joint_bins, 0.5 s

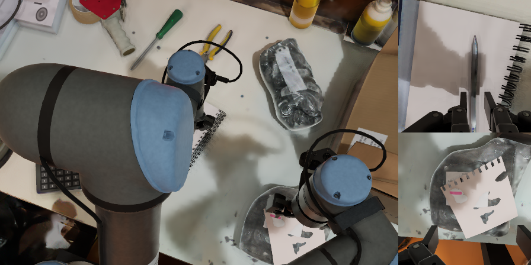R joints -42 -76 -141 -52 90 42, 305 -120 210, 0 0 -100, 9 -100 0, 88. L joints -82 -118 -126 -25 90 7, 480 193 54, 0 0 -100, 0 -100 0, 22. Camera 70 14 1135, 35 13 -93, 35 -94 0

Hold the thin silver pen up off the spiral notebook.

128 128 128 128 128 128 255 128 121 127 136 128 128 0
